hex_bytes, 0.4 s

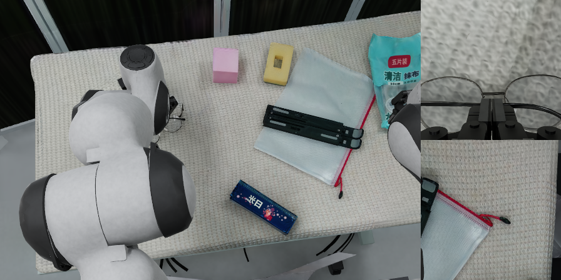R 385 889 335, 1 100 -3, 12 -3 -99, 85. L -138 1132 480, 2 100 -1, 86 -1 52, 1. Camera 1180, 0 93 36, 100 0 0

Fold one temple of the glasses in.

80080080080080080000480D7F97708077F67F7FFF
